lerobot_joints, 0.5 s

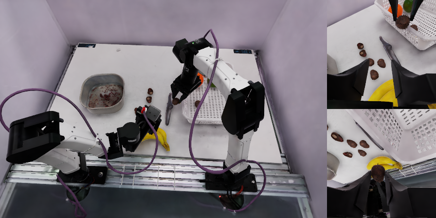R joints 30 111 106 -82 -5 70, 296 -82 160, 2 9 -100, -64 -76 -8, 30. L joints -69 84 23 53 -42 6, 235 16 129, 89 -45 -11, -46 -86 -20, 49. Camera -164 -49 821, 52 3 -85, 5 -100 -1
{"right_j1.pos": 29.6, "right_j2.pos": 110.5, "right_j3.pos": 106.0, "right_j4.pos": -81.5, "right_j5.pos": -4.8, "right_j6.pos": 70.0, "right_grip.pos": 36, "left_j1.pos": -69.2, "left_j2.pos": 83.7, "left_j3.pos": 22.6, "left_j4.pos": 52.7, "left_j5.pos": -42.3, "left_j6.pos": 6.0, "left_grip.pos": 59}

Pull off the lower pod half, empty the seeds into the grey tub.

{"right_j1.pos": 32.4, "right_j2.pos": 113.6, "right_j3.pos": 104.7, "right_j4.pos": -73.8, "right_j5.pos": -9.6, "right_j6.pos": 64.3, "right_grip.pos": 30, "left_j1.pos": -69.5, "left_j2.pos": 90.3, "left_j3.pos": 23.9, "left_j4.pos": 64.7, "left_j5.pos": -41.1, "left_j6.pos": 11.4, "left_grip.pos": 60}
